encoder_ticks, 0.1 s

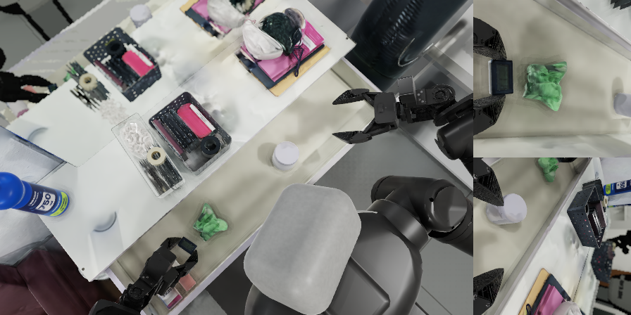R joints 65 -22 -66 -143 -40 22 62, 234 -358 54, 63 57 -53, 67 -74 1, 86. L joints 74 88 43 -140 41 26 -25, 264 165 -95, 11 -63 -77, -98 -18 0, 50. Camera 164 62 880, 20 -18 -96, -68 -73 0
2789,1797,1295,427,1598,2294,2755,86,2892,3050,2542,455,2509,2341,1758,50

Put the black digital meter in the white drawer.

2789,1797,1295,427,1598,2294,2755,87,2913,3084,2519,490,2506,2303,1787,9
